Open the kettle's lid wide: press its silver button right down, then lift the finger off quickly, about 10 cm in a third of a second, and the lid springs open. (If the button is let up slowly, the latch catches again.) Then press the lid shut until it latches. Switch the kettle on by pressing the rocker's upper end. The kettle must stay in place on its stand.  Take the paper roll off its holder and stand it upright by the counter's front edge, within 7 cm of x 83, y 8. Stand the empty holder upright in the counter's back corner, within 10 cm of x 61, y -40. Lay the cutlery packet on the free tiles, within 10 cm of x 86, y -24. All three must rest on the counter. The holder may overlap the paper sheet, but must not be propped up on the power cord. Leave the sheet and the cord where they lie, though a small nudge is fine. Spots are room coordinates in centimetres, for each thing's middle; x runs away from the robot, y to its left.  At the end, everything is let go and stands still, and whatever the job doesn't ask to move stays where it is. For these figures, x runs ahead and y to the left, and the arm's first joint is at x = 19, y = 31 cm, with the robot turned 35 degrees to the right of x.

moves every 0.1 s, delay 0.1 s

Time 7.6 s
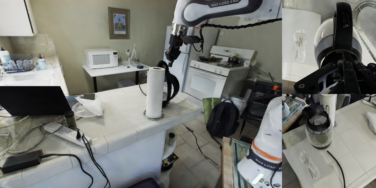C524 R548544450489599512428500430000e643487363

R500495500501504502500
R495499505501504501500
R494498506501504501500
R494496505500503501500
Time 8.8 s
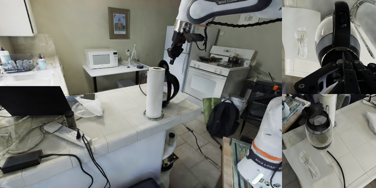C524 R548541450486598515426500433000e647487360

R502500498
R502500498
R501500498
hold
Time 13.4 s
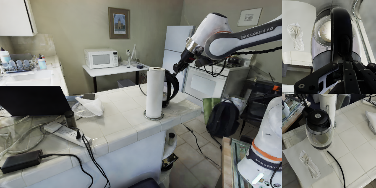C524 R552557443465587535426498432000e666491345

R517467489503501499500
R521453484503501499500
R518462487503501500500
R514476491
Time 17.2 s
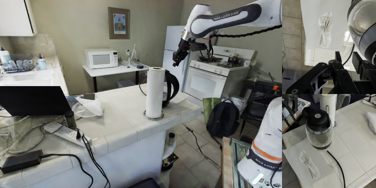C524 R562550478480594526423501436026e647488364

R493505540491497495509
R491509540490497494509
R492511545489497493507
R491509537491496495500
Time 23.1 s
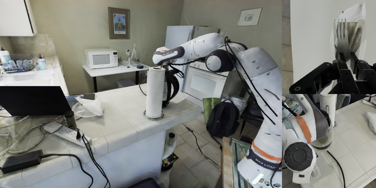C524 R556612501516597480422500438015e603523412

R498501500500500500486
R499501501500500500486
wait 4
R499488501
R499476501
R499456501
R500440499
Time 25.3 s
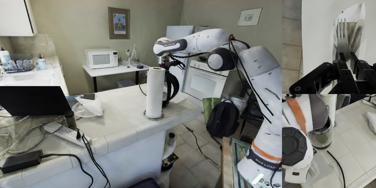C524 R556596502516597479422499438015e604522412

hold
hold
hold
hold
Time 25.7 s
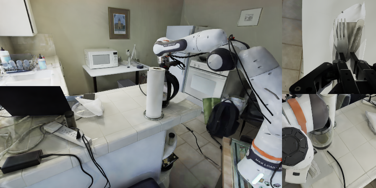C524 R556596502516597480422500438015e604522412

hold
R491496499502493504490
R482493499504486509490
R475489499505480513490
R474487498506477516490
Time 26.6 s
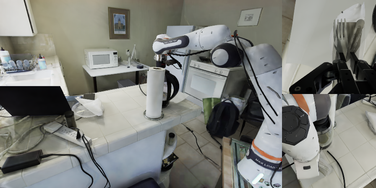C524 R542591504502600492446494416015e606517408

R475490490504474519490
R474490490504474519490
R473491490504474519490
R472491490505475519490
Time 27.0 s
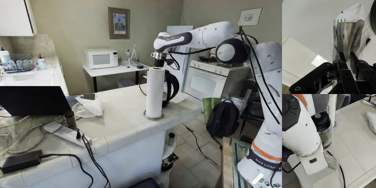C524 R534588503489599495466491406015e608513406

R470491490505475518490
R469492489504475518490
R467492489504474518490
R465493490504474518490
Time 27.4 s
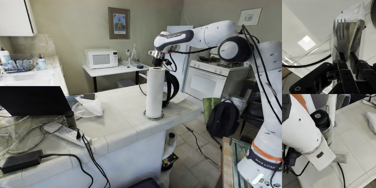C524 R523585501473596494494492401015e610512407

R462495490504474517490
R458497491503474517490
R453499492502474516490
R449501494502475515490
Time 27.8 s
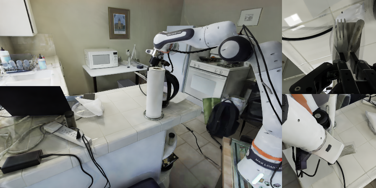C524 R513583497463592488517494402015e610514408

R460503497501480512490
R459506495500481511490
R457507493498481510490
R456507492498481509490
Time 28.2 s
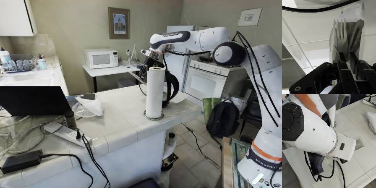C524 R502583494457588481536497407014e606521413

R459519494498483509490
R463532496499486508490
R469536497500488507490
R473540496498491509490
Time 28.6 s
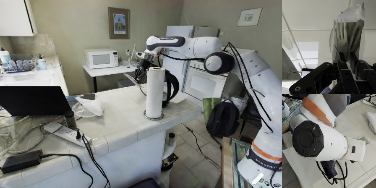C524 R492590492456585471550497413014e601534419

R476539494496494511490
R477536492494496515490
R478531493493498518490
R483522494495499515490
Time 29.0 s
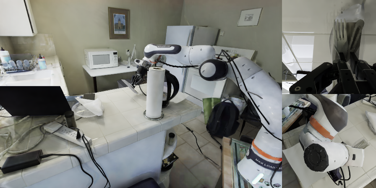C524 R487600490448578464553496416015e599542421

R488524495497499511490
R490527495499499508490
R490527494500498506491
R491527494501498505491
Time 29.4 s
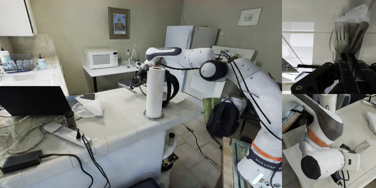C524 R485602490442572461554497416010e601544423

R491529494502499503491
R492530495502499503491
R493531496503499502491
R495531497503499502491
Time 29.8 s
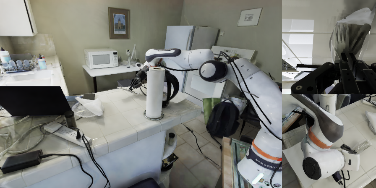C524 R483604489441570460554497416010e600545423

R495532497503499502491
R496531497503499501491
R497529498503499501540
R498526499503499501540
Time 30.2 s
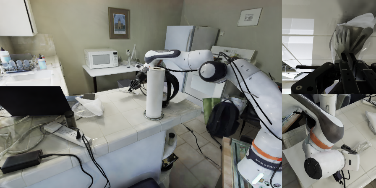C524 R483606488441570460554497416010e600545424

R498522499503499501540
R498516499503499501540
R498510499503499501534
R498507498503499501525
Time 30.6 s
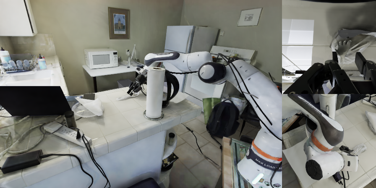C524 R483611488441570460554498416041e600547424

R498504497502500500516
R498501497501500500508
R500498497
R501496498
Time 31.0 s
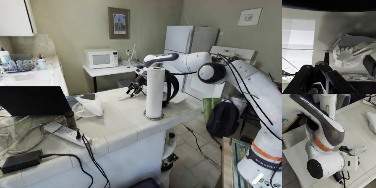C524 R482613488440570461554500416062e599547423

R502496499
R502498499
hold
hold
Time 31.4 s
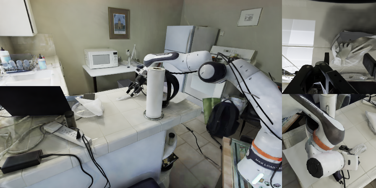C524 R482612488441571461555500416062e599545423

hold
hold
hold
hold
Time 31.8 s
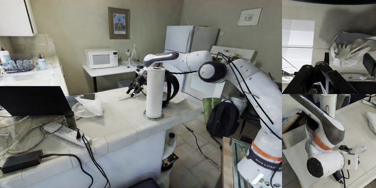C524 R482612488441571461554500416062e600544423

hold
R500475501
R501451501500502500500
R502429501500504500500
R504416499499507499500
R507414496497508498526
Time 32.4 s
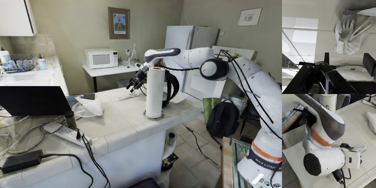C524 R481600490438570465552503415062e601540422

R509418493496508497526
R512423491496509496524
R513426490496510496515
R519430484496513496506
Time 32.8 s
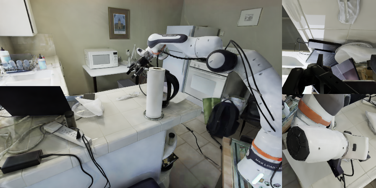C524 R482573490435570470545504411085e604529417

R526432479496516496500
R536439470497520496500
R545445462497523495500
R549462457497523495500
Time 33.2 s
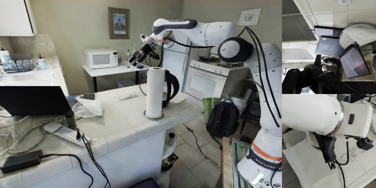C524 R488548485431569481528502404088e612511406

R550476455497522495500
R549488456498521496500
R539497465498516496500
R537499465498516497500
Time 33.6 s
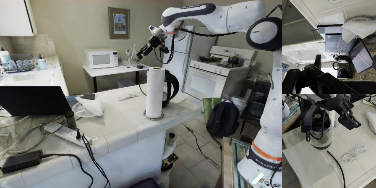C524 R498540476430571492512501401088e622497390

R535497465498516497500
R535494462498518498500
R528493467499514498500
R527491464499515499500
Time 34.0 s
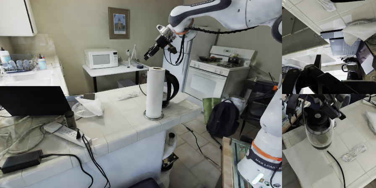C524 R510539467431572503495500400088e632490373

R528490463499515499500
R530489461499517499500
R524490467500514498500
R525490466500514498500
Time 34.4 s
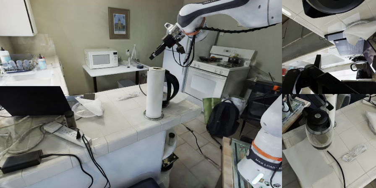C524 R517536459432572511482498402088e639488361

R526490465501515497500
R529489464501517497500
R523490469501514497500
R522493466501513498500
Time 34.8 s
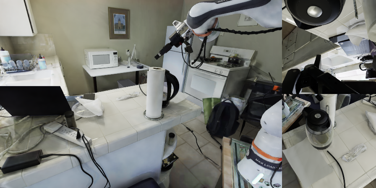C524 R526534449435573521467498406088e647489346

R522496464501514498500
R521499462502515497500
R516499468502513497500
R508502471502509497500
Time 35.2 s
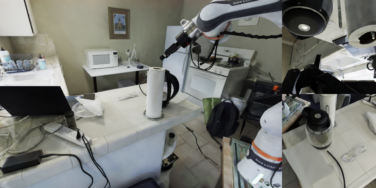C524 R533534438438573528456497410088e652492334

R501505476502506498500
R496507481502505498500
R492507484502504498500
R490504486502503498500
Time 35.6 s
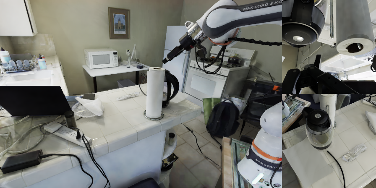C524 R535537432440574531452498412088e655495327

R490501487502502499500
R490499488
R490498488
R489498488
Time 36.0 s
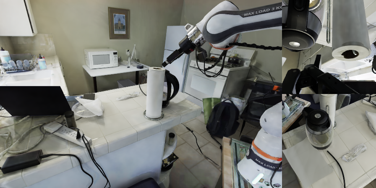C524 R534540430441574532451499413088e655496324

R488498487501501499500
R488496488
R488494490
R489493492
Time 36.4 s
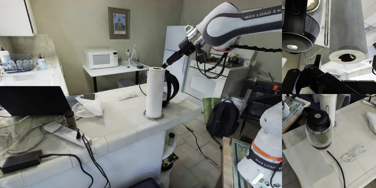C524 R534541428442574533450499413088e656497323

R489493493
R489493494
R490493495
R492493497
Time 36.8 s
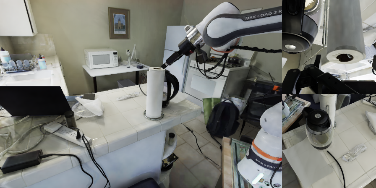C524 R533541427442574534450500414088e656497323

R494494499
R496497500
R497500501
R498502501
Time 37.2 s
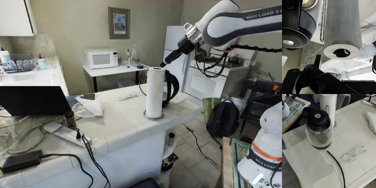C524 R532539426442573535449501414088e655497323

R499502501
R499502501
hold
hold
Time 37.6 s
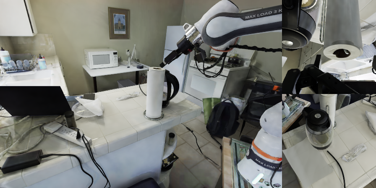C524 R531539426442574534450500414088e655496323

hold
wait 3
R495512505
R488524510500501500500
R485528512
